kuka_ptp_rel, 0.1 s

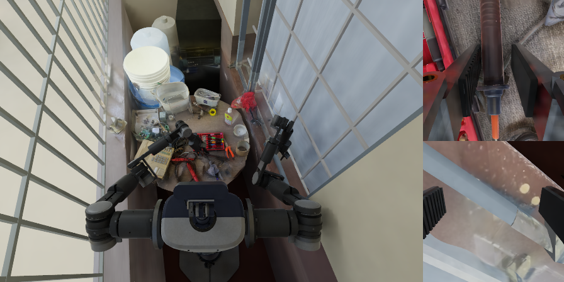R joints -56 100 109 -104 153 -130 13, 462 -428 115, 2 -3 -100, 68 74 -1, 74. L joints -134 -96 146 -68 -52 82 51, 518 7 23, -10 -41 -90, -97 26 -1, 26. Camera -151 -33 1369, 50 0 -87, -1 -100 -1

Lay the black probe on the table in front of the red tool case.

L: PTP_REL {A1 -0.56, A2 0.44, A3 -0.34, A4 -0.87, A5 -0.54, A6 0.96, A7 -0.41}
L: GRIP(27.6)
